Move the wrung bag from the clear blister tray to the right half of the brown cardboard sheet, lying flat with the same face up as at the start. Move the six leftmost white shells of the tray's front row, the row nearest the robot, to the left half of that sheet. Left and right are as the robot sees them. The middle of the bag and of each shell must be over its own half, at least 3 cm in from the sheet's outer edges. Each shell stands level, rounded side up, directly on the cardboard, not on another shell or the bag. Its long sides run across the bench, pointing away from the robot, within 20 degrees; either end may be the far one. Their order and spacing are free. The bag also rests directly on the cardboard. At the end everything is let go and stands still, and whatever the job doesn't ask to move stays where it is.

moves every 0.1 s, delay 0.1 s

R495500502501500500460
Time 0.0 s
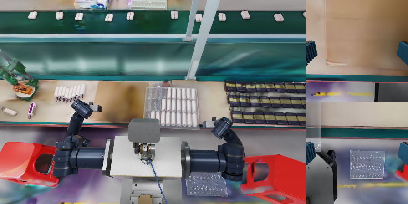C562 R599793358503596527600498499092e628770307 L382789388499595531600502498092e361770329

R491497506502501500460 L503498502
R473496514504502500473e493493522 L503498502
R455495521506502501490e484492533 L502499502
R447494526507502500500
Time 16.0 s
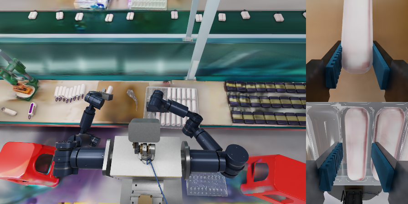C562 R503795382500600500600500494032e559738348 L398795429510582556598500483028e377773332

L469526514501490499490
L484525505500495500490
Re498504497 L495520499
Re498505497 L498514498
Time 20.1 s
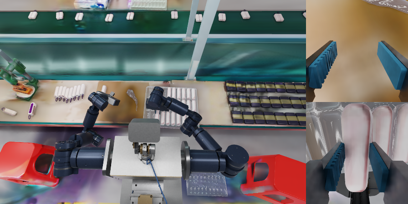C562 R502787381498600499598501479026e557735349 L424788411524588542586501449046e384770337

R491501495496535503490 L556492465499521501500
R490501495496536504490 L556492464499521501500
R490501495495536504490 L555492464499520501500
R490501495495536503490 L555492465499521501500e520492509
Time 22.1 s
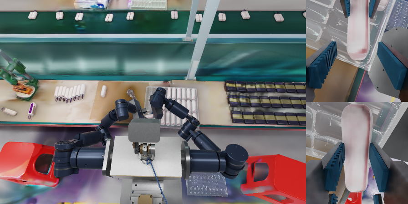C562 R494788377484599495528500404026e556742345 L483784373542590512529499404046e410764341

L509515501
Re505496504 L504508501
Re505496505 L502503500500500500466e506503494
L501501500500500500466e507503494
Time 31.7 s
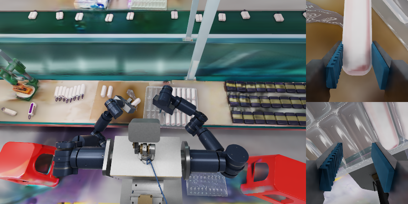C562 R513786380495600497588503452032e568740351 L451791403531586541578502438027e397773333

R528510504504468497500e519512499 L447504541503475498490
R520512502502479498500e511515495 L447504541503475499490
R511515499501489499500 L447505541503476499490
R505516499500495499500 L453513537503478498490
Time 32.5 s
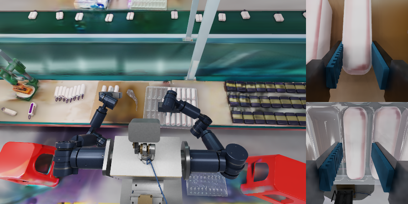C562 R524795381500600500600500493032e576746349 L414802434503581558600499495027e391773333

R500501498 L498510500
L499505500
hold
hold
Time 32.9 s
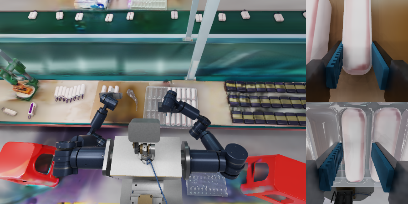C562 R524796381500600500600500493032e575748347 L414804435503580559600500496027e391774332

hold
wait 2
R499505500 L499501499500500500519
R499509501 L499501499500500500519
R499510501 L500498500499500500507
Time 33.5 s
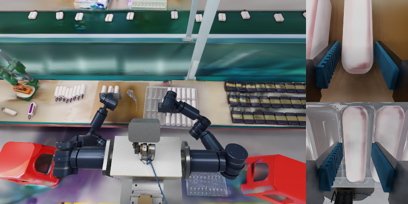C562 R523797381500600500600500494032e575749347 L414805435503581559600500496046e390774332

R500509501 L500495500
R500506500 L500487500498500500500
R500504500e497507494 L500480499496500500500
R500503500e496507494 L500475500495500500500
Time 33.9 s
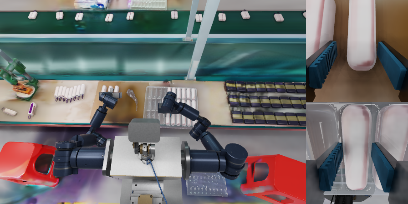C562 R523800381500600500600500494032e575750346 L413802434502583556600500497046e391772335

R499503499 L500475501495500500500
R500502500500499500476 L500483501
R500501500500499500476 L500492500
R500500499500500501482 L500498500
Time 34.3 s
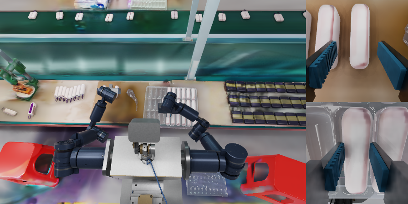C562 R524801381501600500600500493027e574751345 L413793434502586552600500497046e392767341

R500499500500500501482
R499500500500500500482
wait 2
R500496500 L503499496499502501500
R500492500 L507498494499504501500
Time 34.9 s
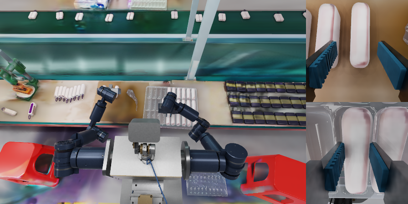C562 R524801381500600500600500494026e574751345 L413793434502586551600500497046e393767341

R500481500 L521496482499511500500
R500472500 L534494471499517500500
R500472500 L540493465499520501500
R499474500 L543493462499522501500
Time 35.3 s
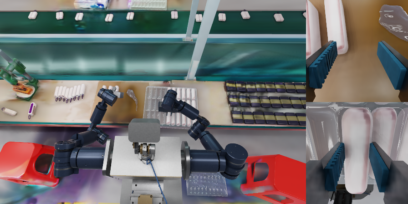C562 R524792381500600499600499493026e572748347 L426790423513587548596501473046e394768339

R495484500500505501490 L545493461498523501500
R490494499499511501490 L545493460498523501500
R481499496497522502490 L544492461499523501500
R473500495496531503490 L544492461498523501500
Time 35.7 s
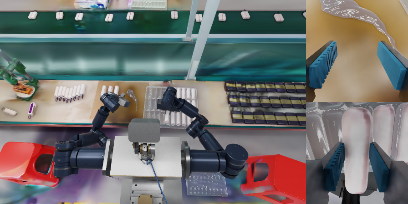C562 R520787380498600498598501479026e569745348 L443787407525588540583502444046e398770338

R469500495496534503490 L545491460498523500500
R467500494496536503490 L545492460499523500500
R467500494495536504490 L544492461499522501500
R467500495495536504490e486497495 L544491461498522501500e514490509
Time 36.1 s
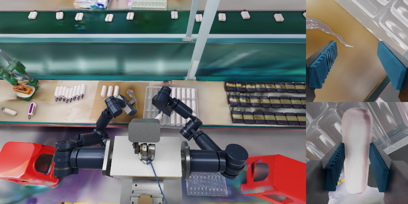C562 R507787378492600495572502431026e560744345 L462784389537589527558501419046e404768338

R471500495496532503490e490497497 L540492465498521501500e512489510
R474500495497528503490 L534493469499519501500
R484500497498517502490 L522495481500511500500
R493500499499506501490 L510498492500504500500
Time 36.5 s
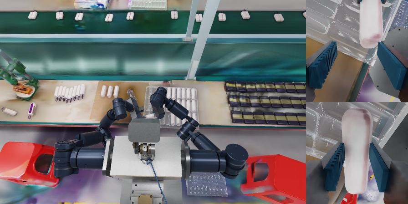C562 R495786377484599496533501406026e555743343 L478780375542590513532499405046e410764341

R497500500 L503499497
Re504498504 Le496498504
Re504498504 Le495498504
hold
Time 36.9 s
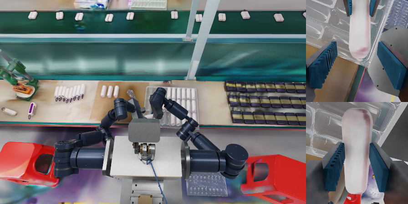C562 R494787376483598494529500404026e554743343 L480780373542590512529499404046e411764342

hold
hold
L503506500
L506513500
L509518500
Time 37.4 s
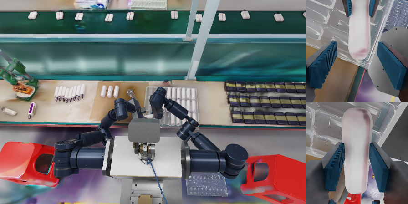C562 R494787376483598494529500404026e555743343 L481781373542590512529499404046e410764341

L511522500
Re506497505 L508515500
Re507496506 L504507500
L501503500500500501466
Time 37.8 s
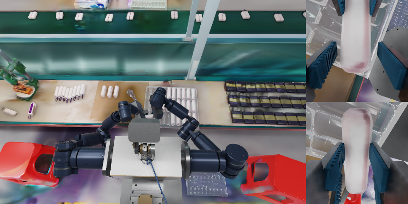C562 R494787376483598494529499404026e555742344 L485789373542590512530499405046e410767339

L500501500500500500466
L501500500500500500485e506502495
L501500500500500500485e507502495
R500500500500500500514 L500500500500500500485
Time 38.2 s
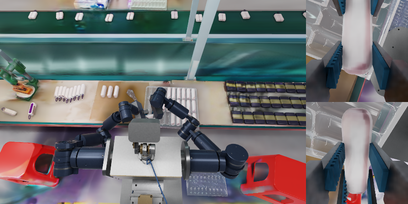C562 R494788377484598494529499404026e556742345 L485789373541590512530500405028e411767338

R500499500500500500506
R503492500e506493507
R506484501e507490509 L499500500
R509487502501497499500 L485501504500494499490
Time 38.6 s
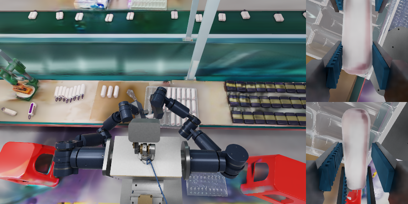C562 R495785377483598495529500404032e558740346 L485789373541590512530500404028e410768337

R509494501501494499500 L471502507501489499490
R520500502502483498500 L453503512502484499490
R531505503503472497500 L440504516503480498490
R538508504504467497500 L436505516503478499490e473519478
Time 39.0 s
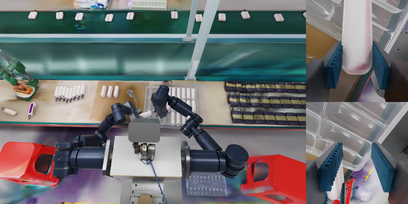C562 R502783378486599494548502412032e562739348 L470790378540589522547501412028e403772334

R541508504505465497500 L435505515502478499490e475516478
R542508505504464496500 L435504515502477498490
R541508505504464496500 L435504516503477498490
R540509504504466496500 L435505516503478498490
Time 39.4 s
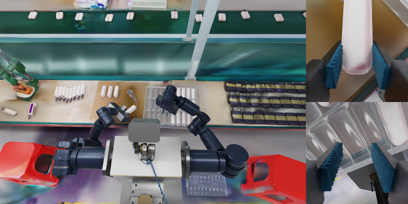C562 R519785379494600496588503452032e574742351 L442791386532587539575502433028e391779325

R538510504504468496500e526512498 L435505516502478498490
R526512503503479498500e517514495 L435504516502477499490
R514515501501489499500 L435504515503477499490
R507515500500495499500 L435506515503478498490
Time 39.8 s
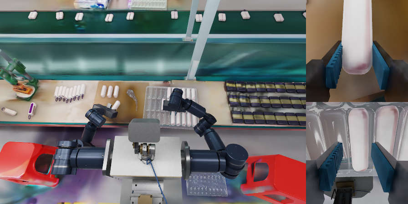C562 R532790380500600500600500491032e583746350 L413793393518584551593502463028e380782317

R502515500 L435509515503478498490
R500511500 L449517512502482499490
R500506500 L461525508501487499490
R500503500e497506496 L480522504501493499490
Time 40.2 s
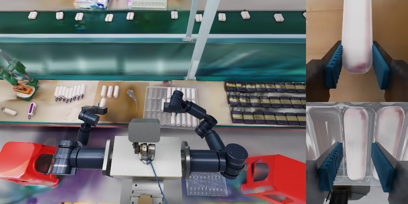C562 R533795380500600500600500494032e585748349 L389798400505581558600500492028e375783308

Re496506496 L493519500
L498512499
L499506499
L499502500
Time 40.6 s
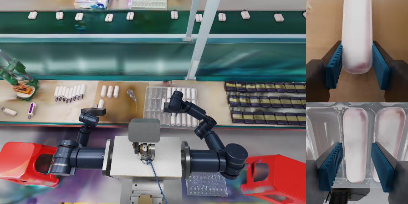C562 R533796380500600500600500494032e584750348 L385805401503581559600499496028e374785302

hold
hold
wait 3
R501504500 L500500500500500500519
R501508500 L500500500500500500519
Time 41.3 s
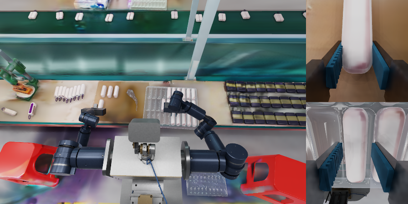C562 R533796380500600500600500494032e584750348 L385805401503581559600499496033e374784302

R501509500 L500498500499500500507
R500508500 L500495500
R500506500 L499486500498500501500
R500504500 L500479500496500501500
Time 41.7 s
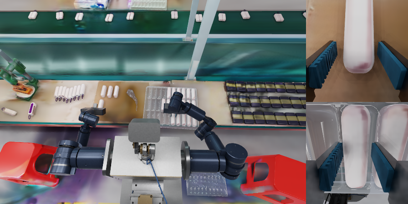C562 R533799380500600500600500494032e584751347 L385804401502582557600500497046e374784305

R500503500 L501476501495500500500
R500503500e497506496 L500476501495500500500
R500502501500500500476e497506496 L500483501
R500501500500500500476 L500491500e507497509
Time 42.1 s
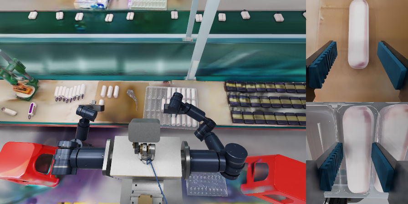C562 R534801380500600500600500494029e584753346 L385794401501586551600501497046e374780317

R500500500500500500482 L500497500e507500504
R500500500500500500482
R500501500500500500482
hold
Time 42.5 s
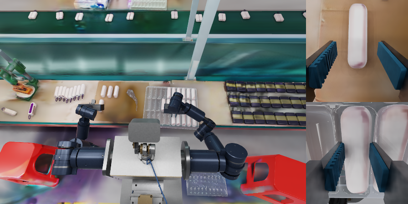C562 R534801381500600500600500494026e584753346 L385793401501586551600500497046e376780319

R500496500 L505500498499502500500
R500492500 L510499497499504500500
R499481500 L529496493500511500500
R499471500 L547494488499517500500
R500471500 L557492485498521501500
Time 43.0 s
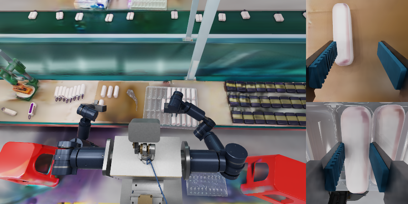C562 R534796380501600499600499494026e583751347 L394792398507586550599501485046e378780320

R500474500 L562491484499523501500
R493485500500505501490 L563491484499523501500
R487494499499511502490 L563491483499523501500
R474498497497522502490 L563491483499523501500
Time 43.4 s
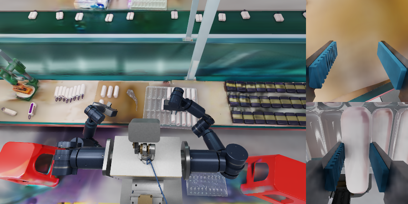C562 R532787380499600499599500488026e579746349 L421788391522588543588501452046e386778326

R463500496496531503490 L563491484498523501500
R458500494496534504490 L563491484498523501500
R457500494496536504490 L562491483499523501500e517485521
R456500495496536503490 L562490483499523500500e516482522
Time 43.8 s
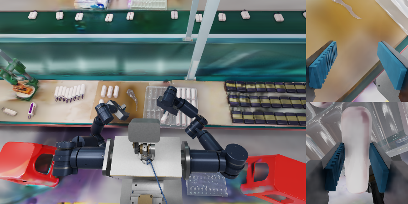C562 R516787379493600495582503442026e568745347 L448785382534589530565501424046e397773333

R456500495495536503490 L562490483499523501500
R460500495496532504490 L557491485499521501500
R465500496497528503490e485495495 L550492487499519500500
R479500497498517502490e494494500 L530495492499511500500
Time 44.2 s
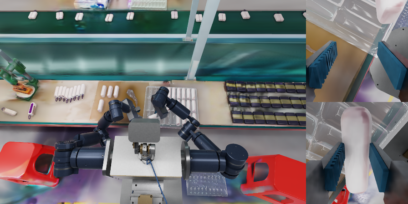C562 R499787377486599495540501408026e557744344 L473781375540590516537500407046e406766340

R491500499499507501490 L514497496500504500500
R497500500 L505499499
Le496498504
Le496498503
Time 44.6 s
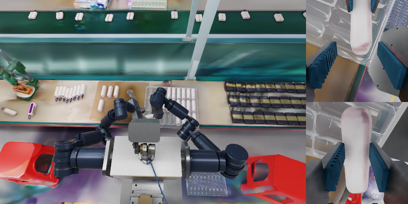C562 R494787377484599495529500404026e555743344 L480780373542590513530500405046e410764342

hold
hold
hold
L504506500
L508512500
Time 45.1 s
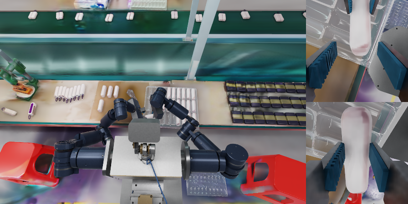C562 R494787377484599495529500404026e555743344 L480780373542590512529500404046e410763342

L510518501
L512522501
Re506497505 L508515501
Re507496506 L504507501
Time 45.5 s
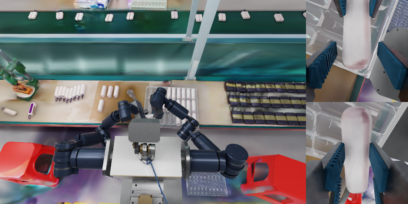C562 R494787377484599495529500404026e555742344 L485788373542590512530499404046e410766340

L502503500500500500466e506503494
L501501500500500500466e506503494
L501500500499500500484
L500500500500500500485
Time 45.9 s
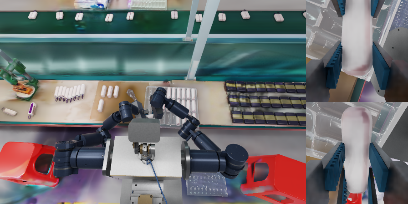C562 R495787377484599495528500404026e556742345 L485789374542590512530499404028e411767338

R499500499500500500514 L500500500500500500485
R500499500500500500506
R503492501e506493507 L499500500
R505484501e507490508 L498500500
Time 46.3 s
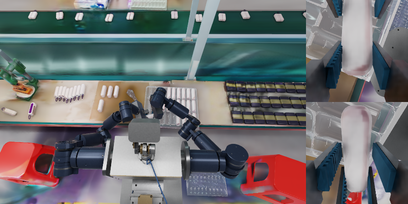C562 R495786377484599495528499404032e557741346 L485789374542590512530499404028e410767338

R509487501501497500500 L485501505501494499490
R512494501501493499500 L472502509502488499490e490514487
R526501503502482498500 L454504513502482499490e483519481
R538505503504472497500 L441504516502476498490
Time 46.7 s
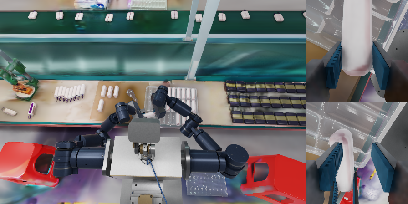C562 R501782378485599495543502410032e563740348 L474789378541589521545501411028e405771334

R547508504504468497500 L436506517503474498490
R551508504504465496500 L436506518503475498490
R553509505504465496500 L435505518503475498490
R552509505504464496500 L435505517503474498490
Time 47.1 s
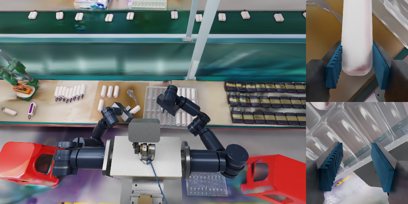C562 R519785379492600496580504440032e575742351 L450791385533586538573502431028e395778326

R550509504504466496500e535511498 L435505517502474498490
R547509504504468497500e535512496 L436505517502475498490
R533512503503479498500 L436507517503475498490
R520515502502490498500 L436508517503475499490
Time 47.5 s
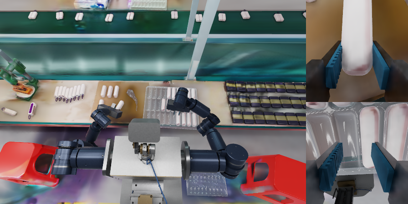C562 R541789380499600499599501489032e590747350 L418794395516583553595501470028e385782317

R508515500501495499500 L446516514502479499490
R502515500 L456523512502483498490
R500511500 L475523506501490499490
R501506499 L492520501500497500490
